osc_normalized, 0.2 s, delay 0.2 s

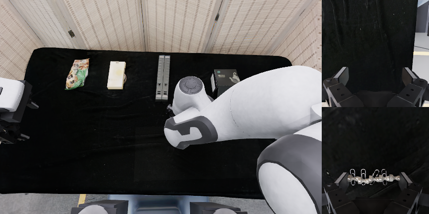R 414 -82 37, 0 -1 -100, -51 -86 0, 77. L 303 383 321, 1 -2 -100, -100 0 -1, 85. Camera 129 7 842, 40 0 -91, 2 -100 1

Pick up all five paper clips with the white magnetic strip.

[-0.004, -0.137, 0.008, -0.001, -0.001, 0.203, 0.14, 0.000, 0.000, 0.000, 0.000, 0.000, 0.000, -1.00]
